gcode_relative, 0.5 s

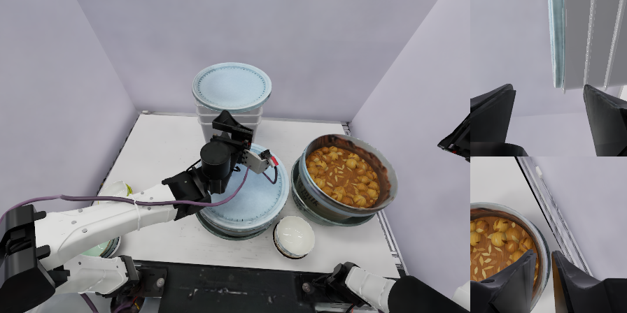R 271 -485 390, 74 -41 -54, -48 -87 0, 16. L 364 30 335, 96 -28 -5, -4 4 -100, 71. Camera -12 0 711, 58 1 -81, 3 -100 1

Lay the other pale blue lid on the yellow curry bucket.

T1 G91 G1 X0.0 Y0.0 Z0.0 A0.0 B0.0 C0.0 S14.2
T2 G91 G1 X55.6 Y-2.4 Z-20.3 A-0.2 B0.2 C0.2 S73.3
